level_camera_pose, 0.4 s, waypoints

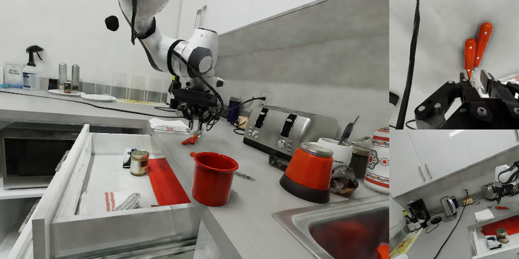R 29 162 737, 6 95 32, -97 -2 23, 27. Camera 222, 4 23 97, 99 -16 0
R507540434506595532403498523027

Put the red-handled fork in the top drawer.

R509550439507594533403500522027
